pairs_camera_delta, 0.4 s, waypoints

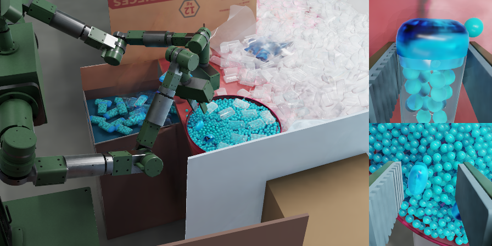R 52 -51 2031, 31 57 76, 84 21 -50, 33. L 72 -104 2273, 1 74 67, 53 56 -63, 36. Camera 1461, 0 -74 -67

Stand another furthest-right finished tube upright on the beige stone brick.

R: position x=+0 y=+0 z=+0 grip=-1 | L: position x=+0 y=-9 z=-6 rotation rx=+0.1 ry=-0.1 rz=+0.0 grip=-26
